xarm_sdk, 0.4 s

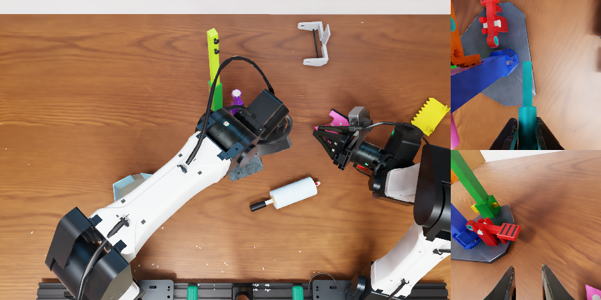R 369 -188 73, 56 80 -23, 70 -60 -39, 17. L 283 8 171, 28 -8 -96, -91 -35 -23, 11. Camera 29 36 909, 33 0 -94, 0 -100 0
right.set_servo_cartesian([368.7, -188.0, 72.5, -120.7, -62.9, -7.3])
right.set_gripper_position(160)
left.set_servo_cartesian([283.5, 8.0, 170.6, -166.3, -9.4, -71.4])
left.set_gripper_position(105)

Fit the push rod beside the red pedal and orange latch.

right.set_servo_cartesian([375.4, -195.0, 64.8, -124.7, -66.7, -1.3])
right.set_gripper_position(153)
left.set_servo_cartesian([298.2, -0.8, 163.1, -162.3, 2.1, -82.1])
left.set_gripper_position(0)
